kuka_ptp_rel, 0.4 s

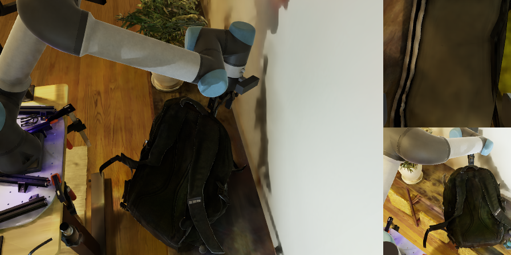R joints -186 -49 75 -106 -103 50, 691 0 541, -20 -21 -96, -79 -54 29, 80. Camera 469 -583 1333, 11 56 -82, 98 -20 0

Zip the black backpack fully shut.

PTP_REL {A1 0.79, A2 -3.14, A3 7.08, A4 -10.22, A5 0.37, A6 -15.20}
GRIP(80.3)
